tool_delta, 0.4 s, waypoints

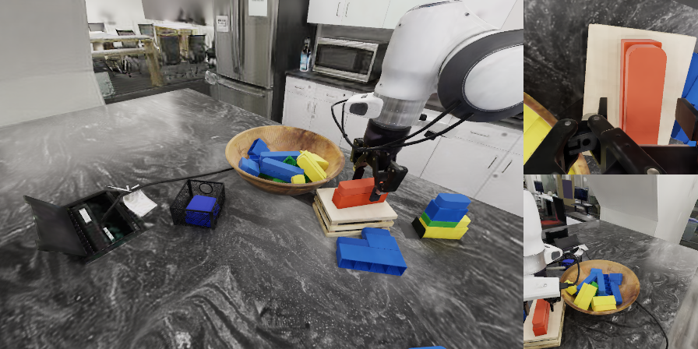R 256 326 415, 1 100 -1, 23 -1 -97, 66. Camera 428, 2 58 81, 100 -4 0

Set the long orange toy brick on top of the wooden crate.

R499498426501500500499
